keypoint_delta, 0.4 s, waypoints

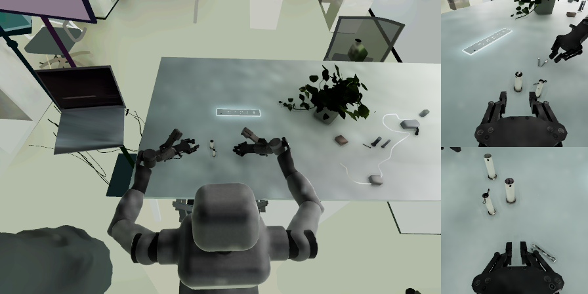R 112 1092 714, -75 58 32, 40 0 92, 14. L -110 1034 707, 77 31 56, 59 0 -81, 38. Camera 1151, 2 83 55, 100 -3 0

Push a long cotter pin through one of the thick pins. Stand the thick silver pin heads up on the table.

R577516526504506495498506488 L456574508496499512484500513
